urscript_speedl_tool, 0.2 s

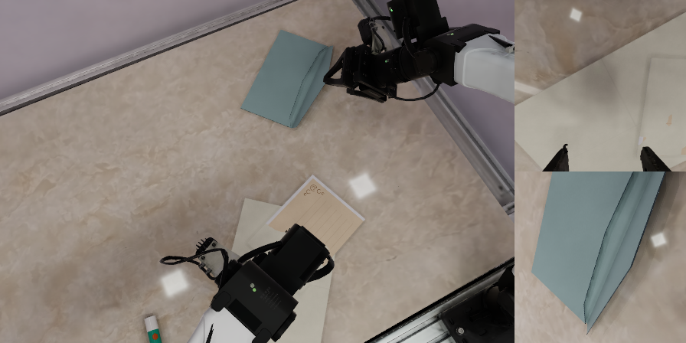R 167 674 443, -58 78 24, 80 60 2, 60. L 5 697 71, -4 98 18, 64 -12 76, 54. Camera 766, 1 93 36, 100 -1 0

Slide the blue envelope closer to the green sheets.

speedl(in_tool([0.052, 0.010, -0.003, -0.05, 0.00, 0.66]), a=5) # right
rq_move(82) # right
speedl(in_tool([0.000, -0.001, 0.002, 0.00, 0.00, 0.00]), a=5) # left
rq_move(109) # left
